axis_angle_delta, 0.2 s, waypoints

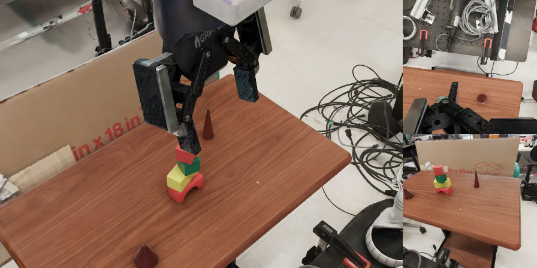R 374 119 383, -26 -6 -96, -19 98 -1, 88. Camera 116 355 730, 54 -44 -72, -63 -77 0

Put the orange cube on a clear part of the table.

position: 3.7 -1.8 -3.1; rotation: 0.27 -0.64 0.72 5.5
